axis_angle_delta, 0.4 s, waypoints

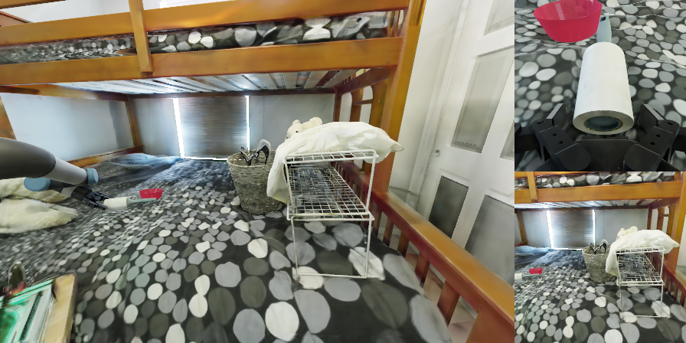R 784 -207 21, -32 -72 -61, -94 33 10, 85. Camera -396 -289 475, 76 -57 -30, -60 -80 -1

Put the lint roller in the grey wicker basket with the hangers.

position: -0.2 -0.3 0.4; rotation: 0.13 -0.56 -0.82 1.2; gripper: 4.5
